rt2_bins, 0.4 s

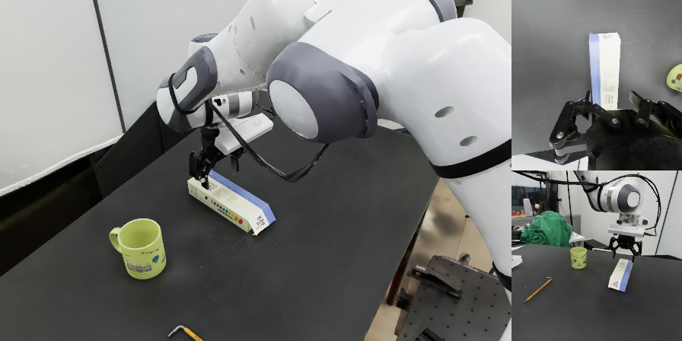R 644 -251 81, -3 1 -100, 21 98 0, 88. Camera 147 381 751, 42 -66 -63, -85 -53 0

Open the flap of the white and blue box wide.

0 135 127 122 127 126 131 0
